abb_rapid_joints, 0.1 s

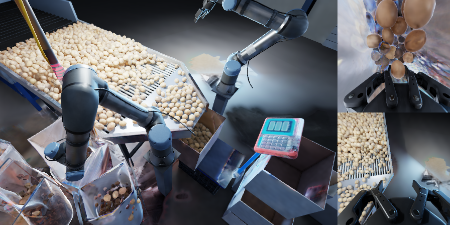R joints -73 -54 -111 -76 82 14, 376 -447 638, 50 1 -87, 1 -100 -1, 87. L joints -30 -127 -118 -38 94 62, 325 726 81, -17 -17 -97, -3 -98 18, 41. Camera -318 678 1110, 43 -48 -76, -75 -66 -1
T_ROB_R: MoveAbsJ [-72.9,-53.6,-111.3,-76.0,82.4,14.0], vmax, fine, tool0;
T_ROB_R: g_MoveTo 87.4;
T_ROB_L: MoveAbsJ [-29.6,-126.9,-118.0,-38.4,93.7,61.7], vmax, fine, tool0;
T_ROB_L: g_MoveTo 40.8;

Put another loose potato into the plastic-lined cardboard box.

T_ROB_R: g_MoveTo 87.5;
T_ROB_L: MoveAbsJ [-29.6,-130.6,-118.2,-35.6,93.8,64.8], vmax, fine, tool0;
T_ROB_L: g_MoveTo 0.1;
